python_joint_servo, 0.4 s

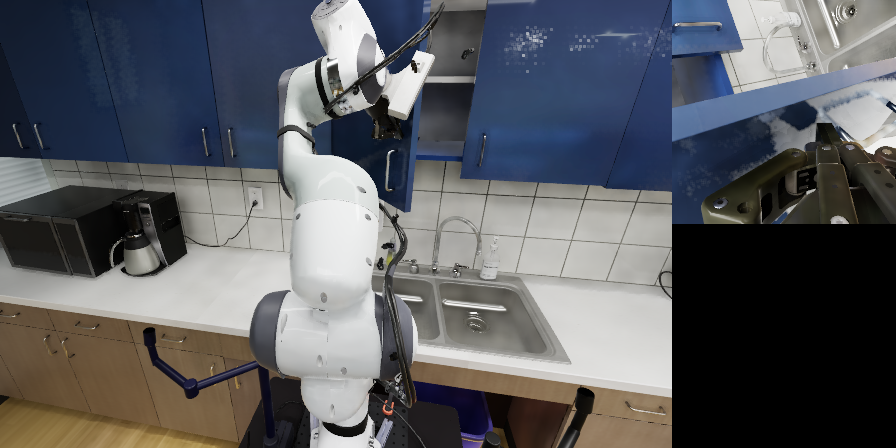R joints 5 -58 0 -109 -22 95 -67, 264 -74 953, 68 -33 -66, -58 31 -75, 0. Camera -556 -90 1069, 90 18 -40, 20 -98 0
arm.servo_j([0.084, -1.012, 0.005, -1.901, -0.392, 1.657, -1.164])
arm.gripper.move(0.000)

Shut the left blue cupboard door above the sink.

arm.servo_j([0.126, -0.948, -0.109, -1.911, -0.430, 1.782, -1.255])
